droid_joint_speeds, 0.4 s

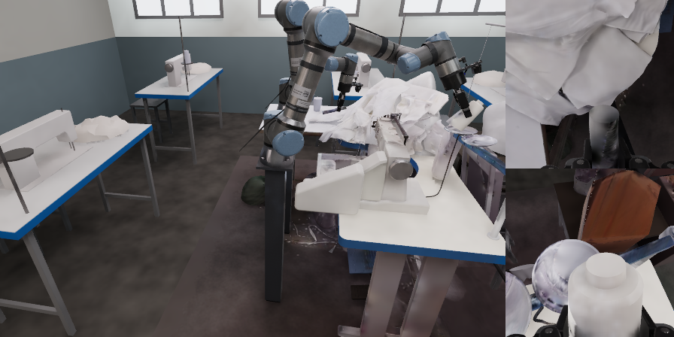R joints -69 -108 -91 -49 63 30, 728 -301 388, 46 -31 -83, -29 -94 18, 59. L joints -58 -82 -143 -51 95 34, 306 369 175, -12 3 -99, -4 -100 -2, 26. Camera 144 -1607 812, -17 86 -48, 98 18 -2

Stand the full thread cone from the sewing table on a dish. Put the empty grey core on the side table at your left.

[0.06, -0.01, -0.01, 0.08, -0.08, 0.05, 0.77, 0.15, -0.03, -0.07, 0.07, 0.04, 0.15, 1.00]
